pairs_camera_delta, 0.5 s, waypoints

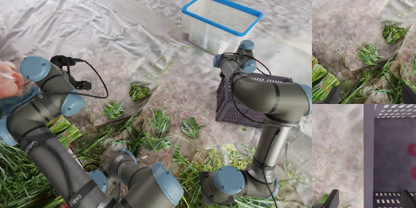R 515 -158 1240, 2 56 83, 97 18 -14, 88. L -356 -71 801, -3 9 100, 100 -2 3, 88. Camera 1237, -1 -56 -83

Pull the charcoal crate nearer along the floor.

R: position x=+0 y=+8 z=+14 rotation rx=+0.0 ry=-0.1 rz=+0.0 grip=-10
